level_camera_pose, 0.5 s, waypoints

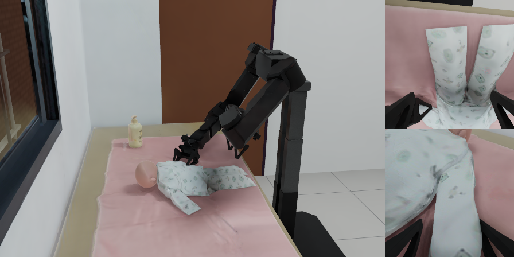R -59 807 1714, -50 46 -74, -82 1 57, 74. L 187 719 1659, -20 98 -5, 22 -1 -98, 99. Camera 832, 0 34 94, 100 0 0
R485702679450546426418501557074 L547680665480598495522499402099

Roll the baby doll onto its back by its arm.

R484703678450545426417500556035 L547680665479598495523500403099
